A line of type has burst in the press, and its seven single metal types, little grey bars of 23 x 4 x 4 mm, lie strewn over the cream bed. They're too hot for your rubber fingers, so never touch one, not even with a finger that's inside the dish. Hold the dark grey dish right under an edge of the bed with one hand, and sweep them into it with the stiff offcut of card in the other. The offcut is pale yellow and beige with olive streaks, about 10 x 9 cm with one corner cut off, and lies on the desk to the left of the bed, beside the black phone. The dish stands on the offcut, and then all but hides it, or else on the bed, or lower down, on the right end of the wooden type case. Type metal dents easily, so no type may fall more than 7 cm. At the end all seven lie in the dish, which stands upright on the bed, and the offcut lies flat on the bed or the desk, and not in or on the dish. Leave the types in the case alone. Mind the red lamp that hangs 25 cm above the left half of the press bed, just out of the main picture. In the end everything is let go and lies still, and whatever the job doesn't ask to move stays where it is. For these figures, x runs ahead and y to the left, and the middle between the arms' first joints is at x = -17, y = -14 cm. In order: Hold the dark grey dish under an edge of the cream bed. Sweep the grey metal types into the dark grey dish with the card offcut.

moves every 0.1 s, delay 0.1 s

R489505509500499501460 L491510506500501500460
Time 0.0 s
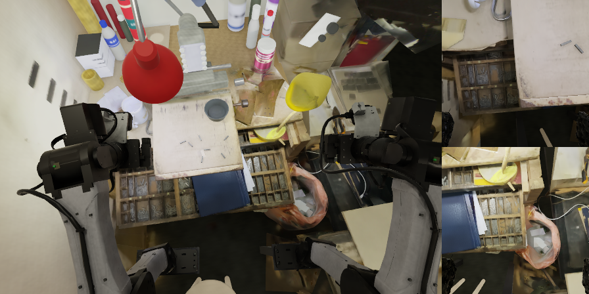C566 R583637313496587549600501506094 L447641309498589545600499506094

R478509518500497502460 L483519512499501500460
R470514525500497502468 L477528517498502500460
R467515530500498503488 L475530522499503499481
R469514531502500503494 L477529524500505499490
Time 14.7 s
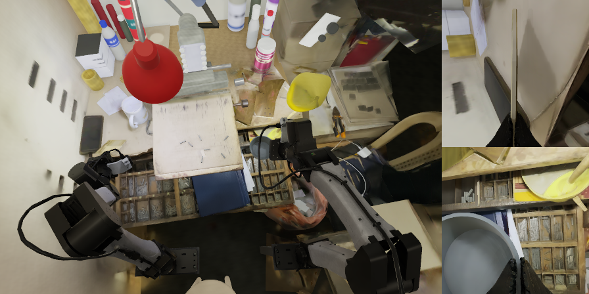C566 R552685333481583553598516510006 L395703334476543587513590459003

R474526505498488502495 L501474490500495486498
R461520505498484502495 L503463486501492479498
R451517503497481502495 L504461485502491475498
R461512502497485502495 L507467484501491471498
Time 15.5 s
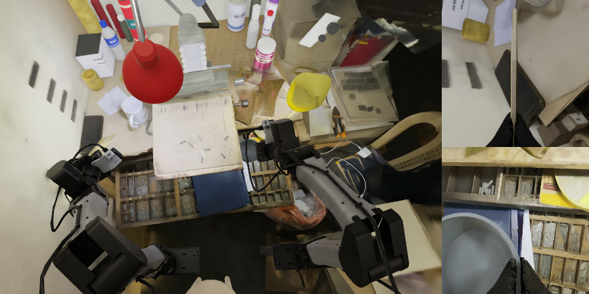C566 R541690334473583549595516526006 L399682326478548585549581467003

R491509502497497502495 L536483487500491468498
R492508501497498502495 L543486490500491470498
R494504501 L547492492499491470498
R496500501 L538501494497493475498
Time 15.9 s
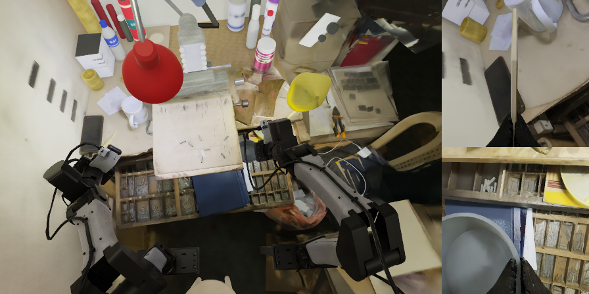C566 R539693335471584546594518528006 L411672322484550585572565475003

R498499501 L535508490495491475498
L535509488495489475498
L530508490495491480498
L532503490496490479498
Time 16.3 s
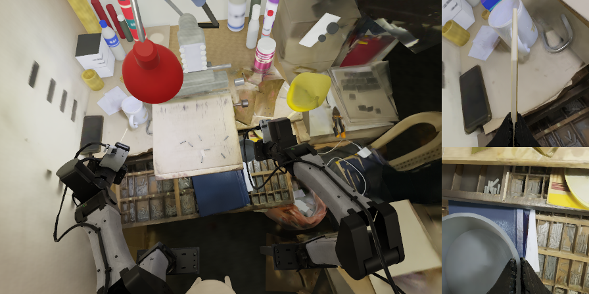C566 R538692335470583546594518528006 L423671320491553584585548479003

L532503490496489478498
L528505491496490481498
L529504490496490480498
L530504490495488478498
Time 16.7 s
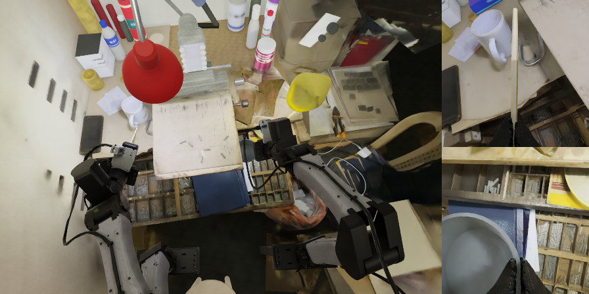C566 R538692335470584546594518528006 L432669318495554584593534484003

L526505492495490481498
L529503491495489480498
L530503490495488479498
L526504492495489483498
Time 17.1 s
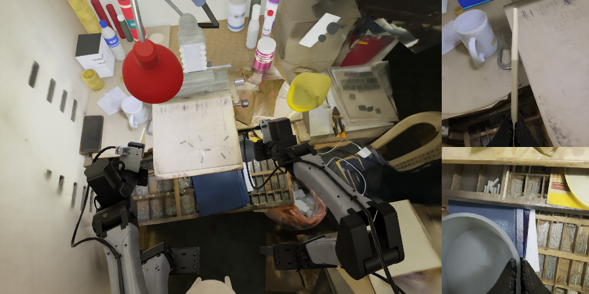C566 R538692335470584546594518528006 L445667316501556583599514490003

L527504492496488481498
L528506492495486479498
L521507494495489483498
L521508496496488483498
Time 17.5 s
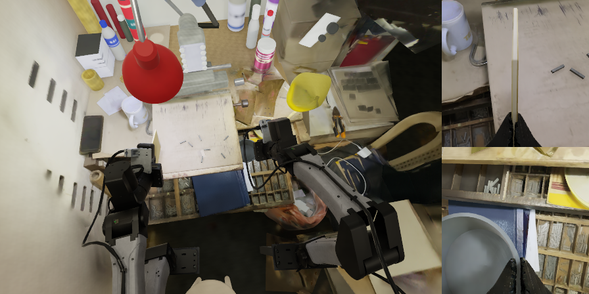C566 R538692335470584546594518528006 L458666313508556582600495494003

L519511498496487484498
L524512499497488485498
L514507501498490490498
L506504503499489492498
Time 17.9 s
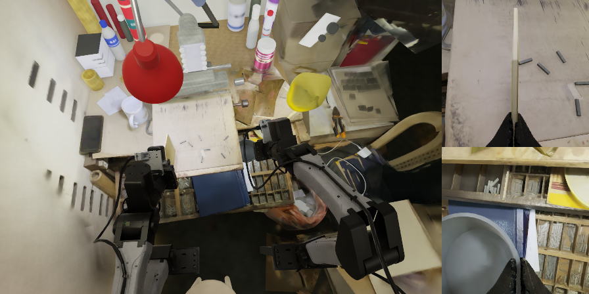C566 R538692335470584546594518528006 L466669312511558580598481500003

L503503505500489493498
L506505506501491493498
L507503506502492494498
L504500508503493495498
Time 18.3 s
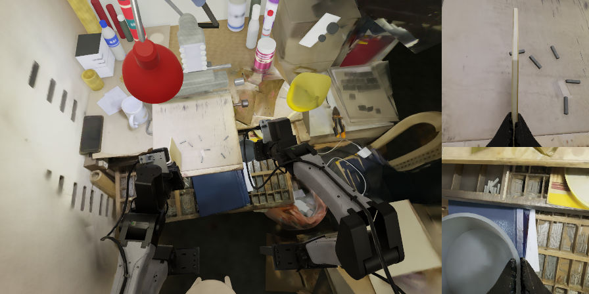C566 R538692335470584546594518528006 L469672311511560579596473507003

L503497509504493496498
L502497509504494497498
L504498509504494497498
L503498509503495498498
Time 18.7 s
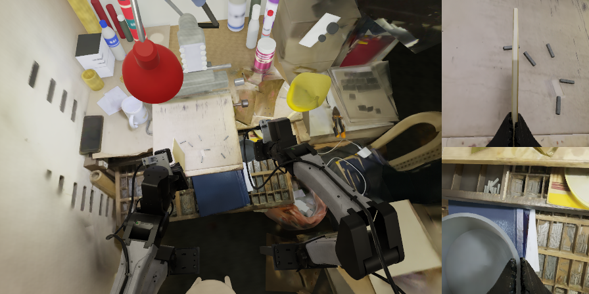C566 R538692335470584546594518528006 L472673311512560579594467511003

L501497508503495499498
L498496508503496500498
L496497508503496501498
L496497508503497502498
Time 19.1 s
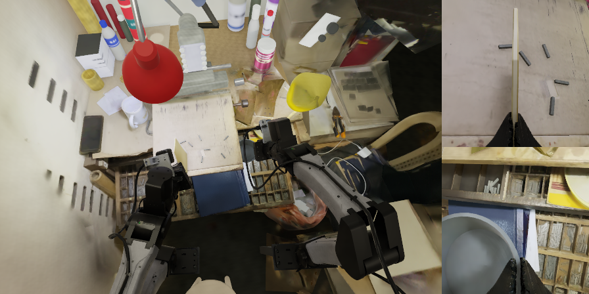C566 R538692335470584546594518528006 L473673311512559580593465512003

L496497508503497502498
L497497508503498502498
L498498507502498502498
L498500504
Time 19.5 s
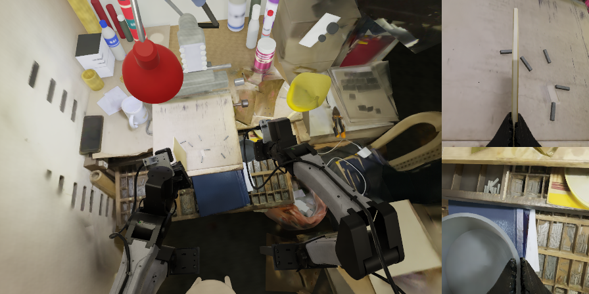C566 R538692335470584546594518528006 L473672313510557581593465513003

L499499502
hold
hold
hold
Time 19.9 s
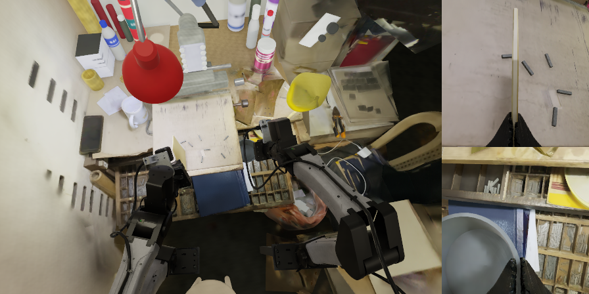C566 R538692335470584546594518528006 L472672313508557582593466514003

hold
R498498498499500500495 L499508500501500500498
R496496497498499501495 L498517500502500500498
R496496498 L499522500503500500498
R497495500 L499520500504500500498
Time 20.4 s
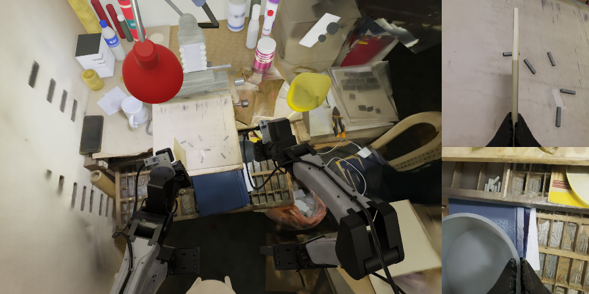C566 R538693334470584545594518528006 L472674314509555583593465513003

R497494501 L505518498
R497494502 L508517496497500502498
R497494502 L517516496494500502498
R497495502 L523514497494500501498
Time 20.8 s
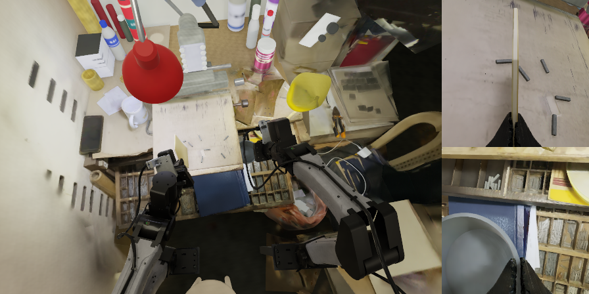C566 R538692334470584544594518528006 L475674315509548587593465510003

R497498500 L529514499493499501498
R498500499 L532514499492499501498
R498500499 L534514499492499501498
L534514499492498500498
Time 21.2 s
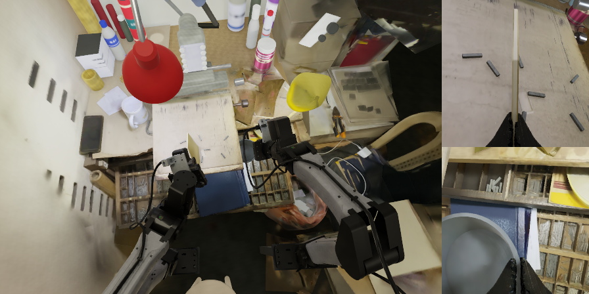C566 R538691335469584545594519529006 L487674317510548587593465509003

L534514499493498500498
L534514499493498501498
L533515499492498502498
L533517498491499503498
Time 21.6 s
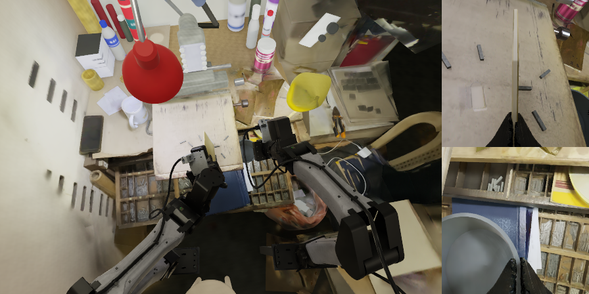C566 R537692334469584544594519529006 L500674319510547587593463509003

L532517498491499503498
L530517498492499504498
L525516497492499504498
L521516497492499505498
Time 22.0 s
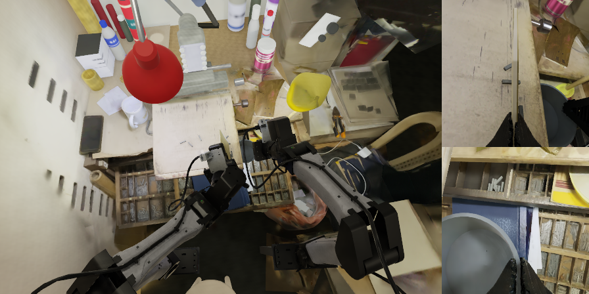C566 R537692334469584544594520529006 L513674320511548587592462509003

L515516497492499505498
L513516497493499505498
L511515496493499506498
L512515496493500506498
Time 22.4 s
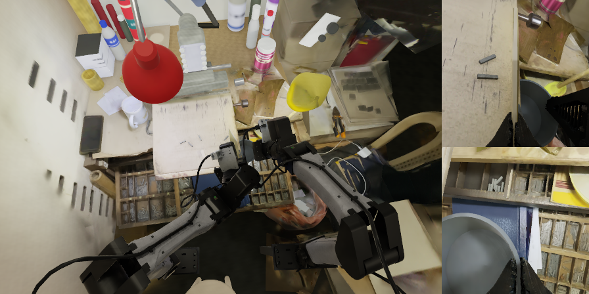C566 R537691334469584544594520529006 L519675321511549587592461511003

L510511496493500506498
L507506496493500506498
L503498498495499504498
L501492500497499503498
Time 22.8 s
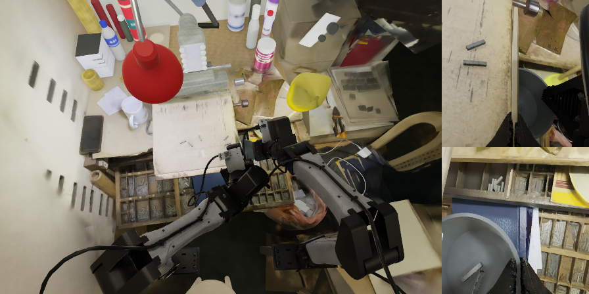C566 R537692334469584544594520529006 L523676320510552585593464511003

L499493499497499503498
L498493499497499504498
L498491499498499503498
L498490499498499503498
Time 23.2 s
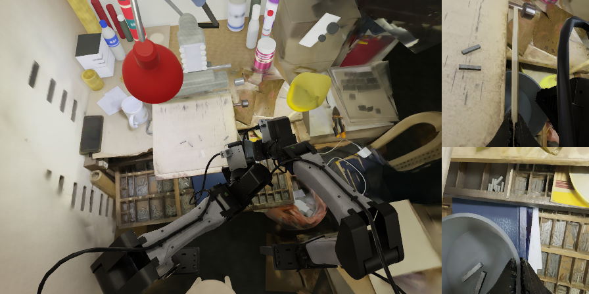C566 R537692334469584544594520529006 L523674321510553584593464511003

L498490499498499503498
L498491499498499503498
L497493499498499502498
L496496498498499503498
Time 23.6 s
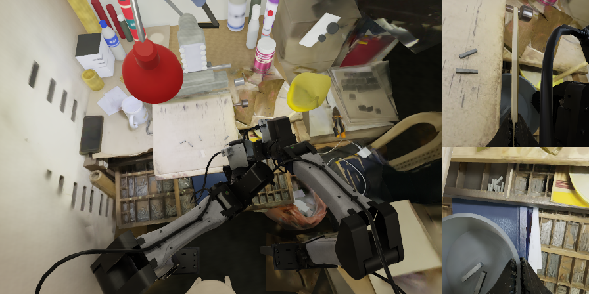C566 R537692334469584544594520529006 L524672321510553584593465511003

L496497498498499503498
L497496499
L497495499
L498496499
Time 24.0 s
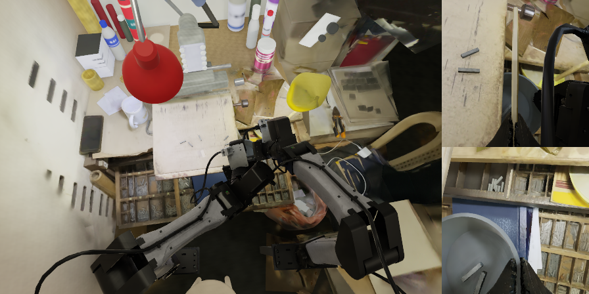C566 R537692334469584544594520529006 L523672321509554583593466512003

L497499499
L497500499
L498499500
L499498501
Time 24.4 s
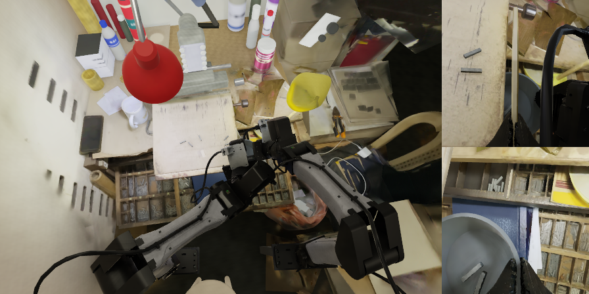C566 R537692334469584544594520529006 L523672320508556583594468513003

L500498501
L500498501
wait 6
R499500505 L486498503
R499500510 L471498505501501499498
R498500514 L459499506
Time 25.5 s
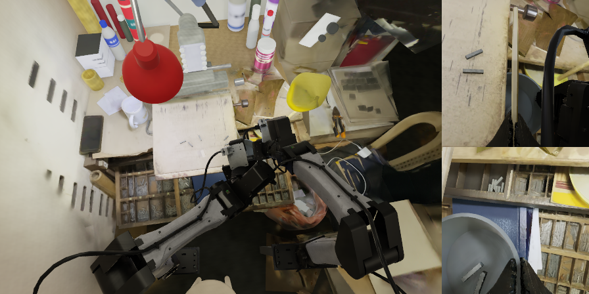C566 R537691336469584544594520529006 L520671321507554584593467514003

R500501510 L467504503500503500498
R501501509 L473507502499506501498
R502501510 L474510502498508501498
R501501514499501500495 L464511503497507501498
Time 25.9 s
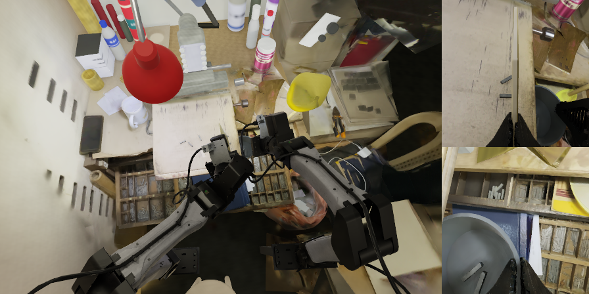C566 R536691339469584545594520529006 L507669323505553584593466515003

R501502510 L474508502498507500498
R503502504 L479507501499509500498
R505503499 L478509501498510500498
R505503499 L467511502498509500498
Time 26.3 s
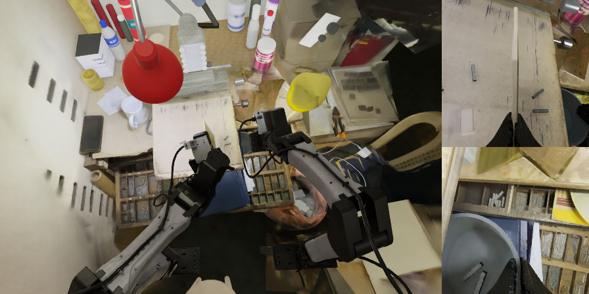C566 R535691342468584545594520529006 L496669325505554584593466516003

R505503499 L478508501499508499498
R505503499 L482508500499510499498
R505503499 L481508502499511499498
R503502499 L470508503500510499498
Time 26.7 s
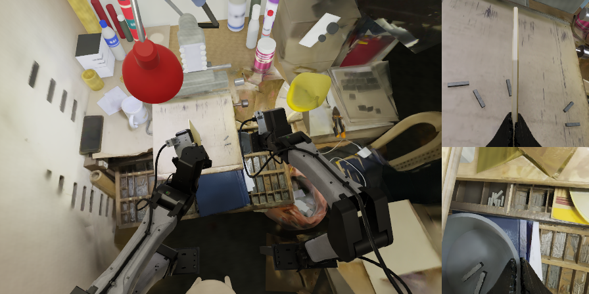C566 R535691342469584544594520528006 L483669327505555584593467517003

L480506501500510499498
L485505501501512499498
L484505502501513499498
L473505504501511499498
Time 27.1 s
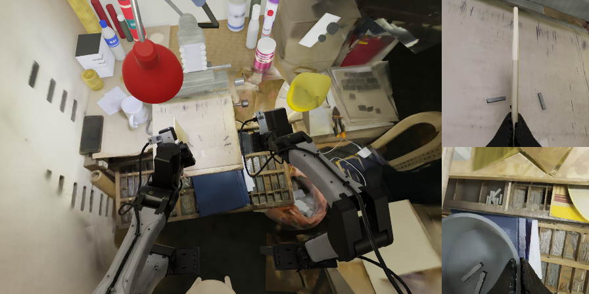C566 R536692342469584544594520528006 L472669328504555583593467517003

L483505502501510499498
L487506503502512499498
L484507505502513498498
L479507506501511498498
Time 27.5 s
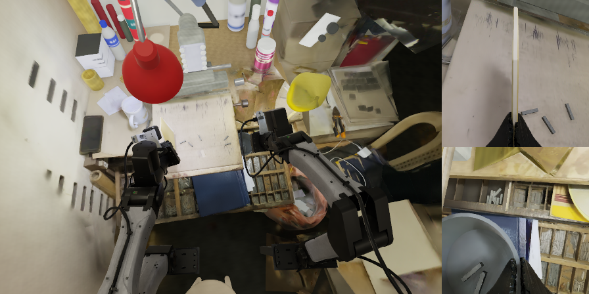C566 R536692342469584544594520528006 L459669329505555583593467517003

L487515505501511499498
L501517505502512499498
L512519505504512499498
L517526503503509498498
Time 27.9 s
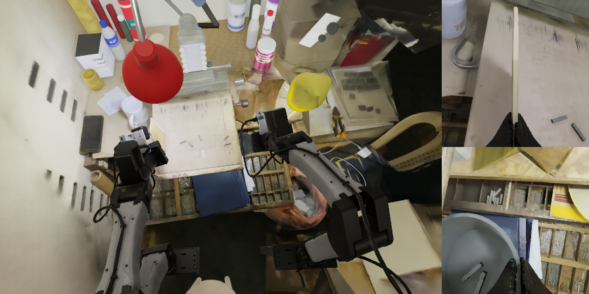C566 R536692342469584544594520528006 L453673330506556583593467515003

L521525501502508498498
L523520501501507498498
L528519499499506498498
L530518497497505497498
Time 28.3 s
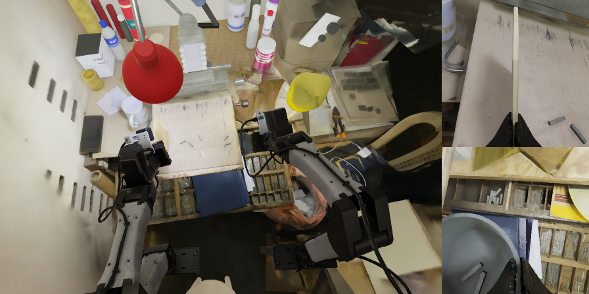C566 R536692342469584544594520528006 L457674331509552585594467510003

L535518496496503497498
L537518496496502497498
L540517496496501498498
L539517496495499498498
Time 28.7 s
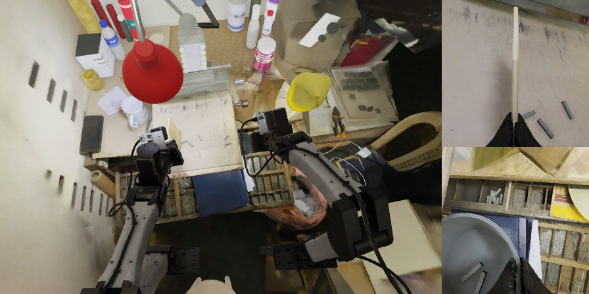C566 R536692342469584544594520528006 L468674332513552585594467506003

L538517496495498498498
L537517498495498498498
L537517499495498498498
L538517499495498499498
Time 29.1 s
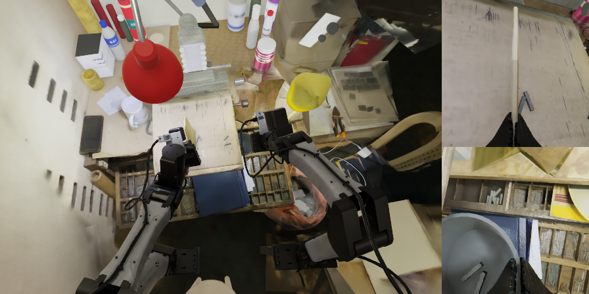C566 R536692342469584544594520528006 L483674332513551585594467506003

L540517498495499499498
L540517498494499499498
L539517498494499499498
L538517498494498500498
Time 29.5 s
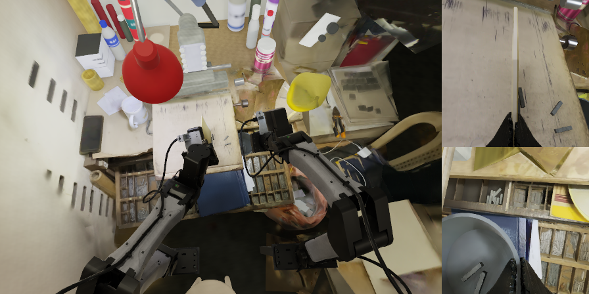C566 R536692342469584544594520528006 L497675332515551585594465505003

L536517498494498501498
L534516498495497501498
L529516498495496501498
L525516497495496501498
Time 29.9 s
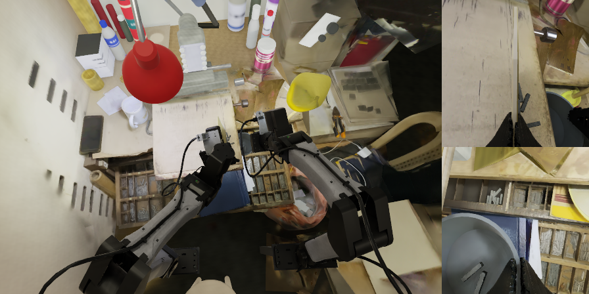C566 R536692342469584544594520528006 L508675333514552584593465506003

L520516498495496502498
L517516498495497502498
L515515498495497502498
L515515497495497502498
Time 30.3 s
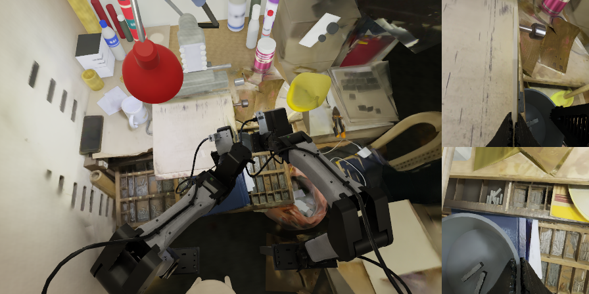C566 R536692342469584544594520528006 L516675333512552585593464509003

L514511497495498502498
L512507497496498502498
L507507498496499502498
L503505499497499502498
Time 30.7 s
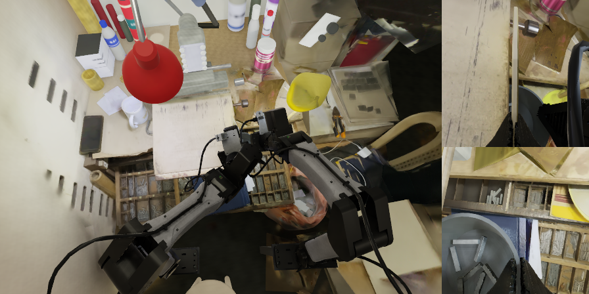C566 R536692342469584544594520528006 L520674333511553584593464511003

L501506498496500503498
L501505498496500503498
L502503498497500503498
L502502498497500502498
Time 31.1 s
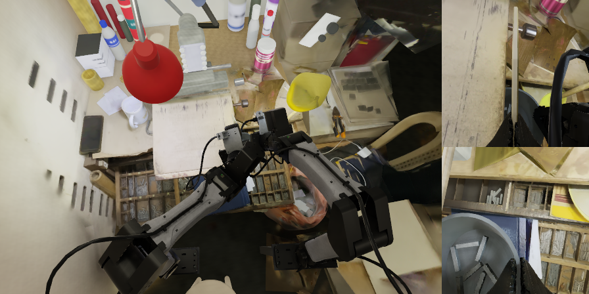C566 R536692342469584544594520528006 L521671333509553584593464512003

L502502498497501502498
L502504498497501502498
L501505498497501502498
L501507497497501502498
